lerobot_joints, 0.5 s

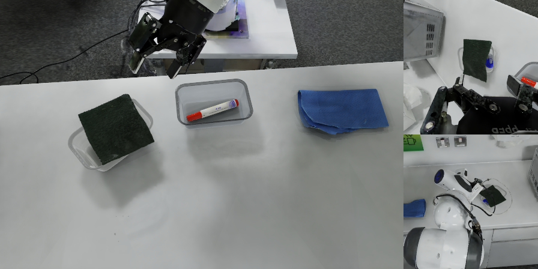R joints 18 -17 -25 -142 -63 138 5, 515 -155 162, 36 -56 -75, -40 63 -66, 87. Camera 845 -60 552, -46 0 -89, 0 100 0
{"j1.pos": 17.9, "j2.pos": -16.8, "j3.pos": -25.4, "j4.pos": -141.9, "j5.pos": -63.3, "j6.pos": 138.3, "j7.pos": 5.0, "grip.pos": 100}

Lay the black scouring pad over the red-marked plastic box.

{"j1.pos": 18.0, "j2.pos": -16.5, "j3.pos": -25.4, "j4.pos": -141.5, "j5.pos": -63.3, "j6.pos": 138.3, "j7.pos": 5.0, "grip.pos": 100}
